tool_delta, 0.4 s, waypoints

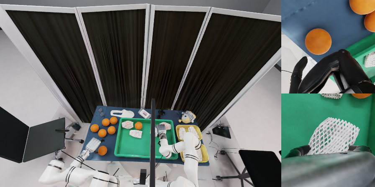R 182 1111 500, -32 95 7, -2 -8 100, 73, tips -15 83 133, -23 144 140, -26 81 85, -45 81 83, -54 83 61. L -324 1110 364, 42 91 7, 46 -28 84, 90, tips 16 72 137, 27 149 140, 27 81 82, 47 80 82, 56 81 61. Camera 1229, 2 75 67, 100 -2 0

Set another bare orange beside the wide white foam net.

R527499527503501496457t500500500 L511480527500499499506t500500500i500500500
